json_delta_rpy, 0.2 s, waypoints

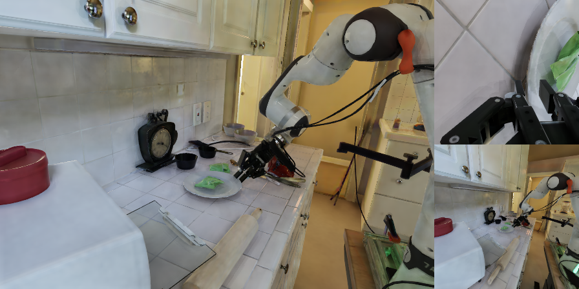R 524 -273 33, 56 43 -71, 55 45 70, 24. Camera 325 624 455, 30 -90 -31, -94 -33 6

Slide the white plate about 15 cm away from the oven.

{"arm": {"position": {"x": -21.1, "y": -9.8, "z": 27.5}, "rotation": {"roll": 0.5, "pitch": 0.1, "yaw": 0.3}, "grip": 0.33}}
